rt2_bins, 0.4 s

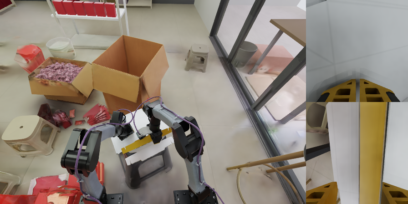R 296 -32 557, -28 9 -96, 89 39 -23, 40. L 373 104 506, 34 -42 -84, 32 -79 52, 0. Camera -65 -1 1345, 63 -4 -77, -5 -100 2

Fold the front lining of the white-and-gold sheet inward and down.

0 136 131 138 158 61 124 52 128 128 128 128 129 128 255
